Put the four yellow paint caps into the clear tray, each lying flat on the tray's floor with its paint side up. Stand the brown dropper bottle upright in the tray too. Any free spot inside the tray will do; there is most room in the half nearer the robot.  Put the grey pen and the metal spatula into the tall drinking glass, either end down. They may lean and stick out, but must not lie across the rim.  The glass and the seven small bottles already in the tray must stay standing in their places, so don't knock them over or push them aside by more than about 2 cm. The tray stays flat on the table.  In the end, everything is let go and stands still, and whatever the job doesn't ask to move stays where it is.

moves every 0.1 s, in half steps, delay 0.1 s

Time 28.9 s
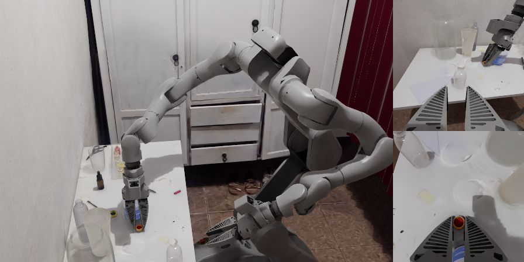C535 R442822553506594467401501484024e479737649 L507793511417555502502499600041e654722541 E500542

R492394523
R483384547499508502500
R479388572499512502500
R480422590500516500500
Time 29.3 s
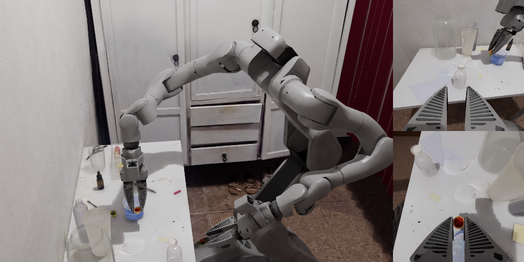C535 R441802559505594466401501487024e475730656 L507793511417555502502499600041e654722541 E500542

R480450594502518501500
R485482609503520499500e517478586
R483496617501522498500e529482594
R475504635502526501500
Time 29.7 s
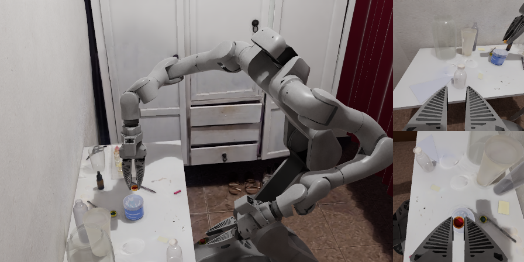C535 R437791577501594465400501499024e476725671 L507793511417555502502499600041e654722541 E500542

R482512645503528499500
R488518650504528495500
R491522649504528495500
R495520616503522497500
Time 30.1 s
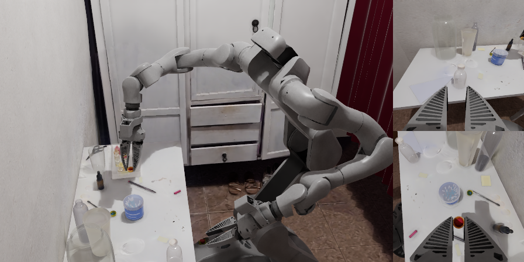C535 R430789603493593465402500519024e485722689 L507793511417555502502499600041e654722541 E500542

R508526586506514496500
R505518557503508497500
R500510544501508498500
R502510536501506498500
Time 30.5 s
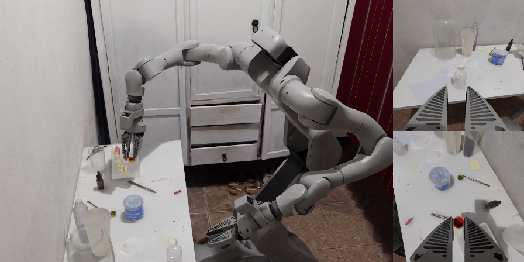C535 R428791619490594467404500529024e493719699 L507793511417555502502499600041e654722541 E500542

R503510534501506498500
R499506537501506498500
R499508541501508498500
R498508554501510498500
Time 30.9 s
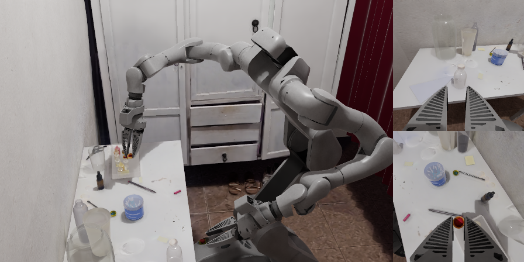C535 R427791625488594467406500533024e497717702 L507793511417555502502499600041e654722541 E500542

R497510566501512498500
R497516597502518496500
R496520623502524495500
R500530638501528492500
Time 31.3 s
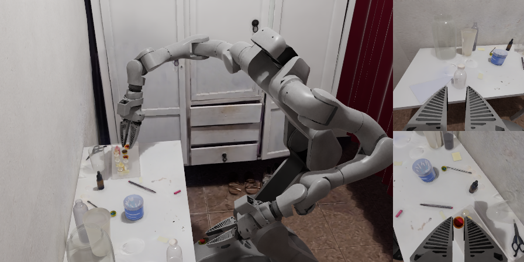C535 R422789640483593469410498543024e504715707 L507793511417555502502499600041e654722541 E500542

R499528640501528494500
R497546634500526496500
R494564627500526496500
R496590594499520497500
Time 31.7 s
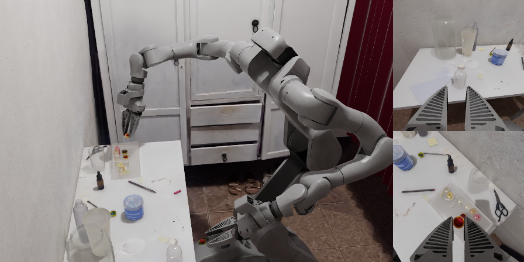C535 R420793664480594472418499557024e513718710 L507793511417555502502499600041e654722541 E500542

R493608565500514500500
R496600529498506499500
R491576509
R490552502
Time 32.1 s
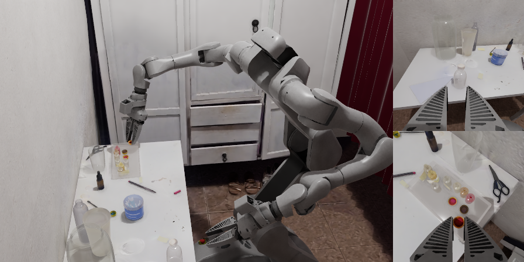C535 R420814679479594474424501565024e518725708 L507793511417555502502499600041e654722541 E500542

R493540501
R494528499
R496522498
R496510500502502501514
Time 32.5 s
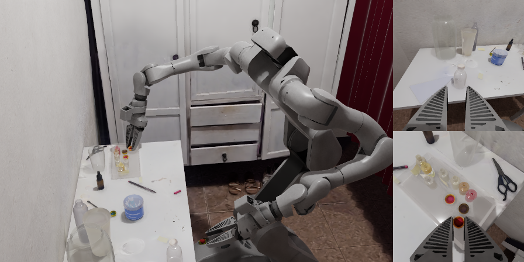C535 R419822679479594474424501565024e518729706 L507793511417555502502499600041e654722541 E500542

R497504501500502500509
R500502500500500500506
hold
hold
